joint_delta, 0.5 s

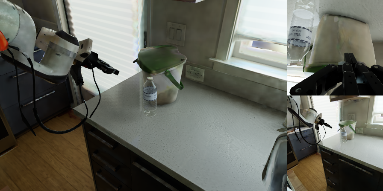R joints -1 8 26 -115 -76 138 97, 676 188 191, 72 -35 -60, 39 92 -6, 0. Camera 95 -484 638, 63 55 -55, 66 -75 0

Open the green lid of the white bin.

R567668493723397373561500
